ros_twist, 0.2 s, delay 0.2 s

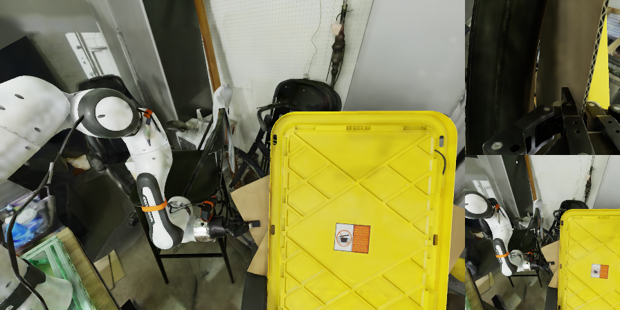R 538 -277 -40, 58 -80 13, -75 -47 46, 6. Camera 200 -497 544, 61 54 -58, 62 -78 -8

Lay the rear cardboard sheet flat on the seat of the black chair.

twist: {linear: {x: 0.000, y: 0.000, z: 0.000}, angular: {x: -0.01, y: -0.01, z: 0.01}}
gripper: {position: 0.000}
